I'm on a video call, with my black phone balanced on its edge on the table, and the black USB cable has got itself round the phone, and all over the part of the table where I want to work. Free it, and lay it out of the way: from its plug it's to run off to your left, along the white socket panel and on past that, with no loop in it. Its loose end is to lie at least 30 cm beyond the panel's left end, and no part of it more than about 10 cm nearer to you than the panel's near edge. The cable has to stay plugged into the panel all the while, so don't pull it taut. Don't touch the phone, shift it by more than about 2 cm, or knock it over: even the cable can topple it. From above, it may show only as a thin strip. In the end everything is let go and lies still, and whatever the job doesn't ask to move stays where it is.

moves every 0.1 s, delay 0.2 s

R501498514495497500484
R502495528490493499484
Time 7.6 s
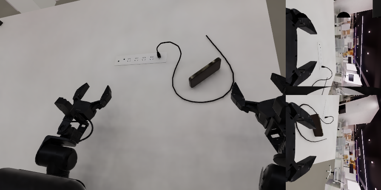C559 R545647330488526596599499512108e518639190 L402647350526523594596501473108e369644206

R502487537490491497471e553492546
R502490537490492497478e551486549
R502494537489492496472
R500495537488491496481
R498496537488491495474
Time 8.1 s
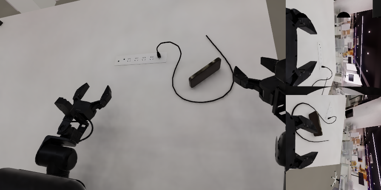C559 R546647344478544587597501524078e536636207 L402647350526523594596501473108e369644206

R498498537488491494482
R495505535488491494476
R495509534488492493483
R492513531489491494480
R491513530490491495486
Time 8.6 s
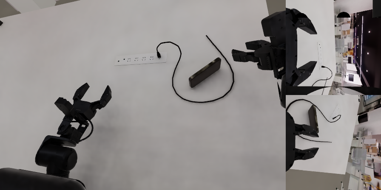C559 R544649361470565570592500539044e551622234 L402647350526523594596501473108e369644206

R491516529491493495488
R489515529492493495493
R491508518495495498500
R493507515497497498500
R493512515497497497500
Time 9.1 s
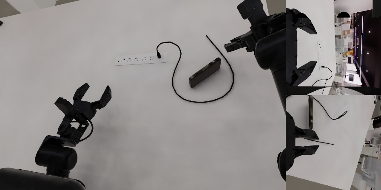C559 R539658374467578554586501552025e548609256 L402647350526523594596501473108e369644206

R488513514496496498500
R494506509
R497504507
R496506507499499499500
R494507506
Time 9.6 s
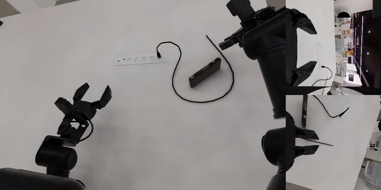C559 R536662380467581548583501555024e542604265 L402647350526523594596501473108e369644206

R494504506499499499500
R496505505
R496504505499499499500
R497505504
R496504505500499499500
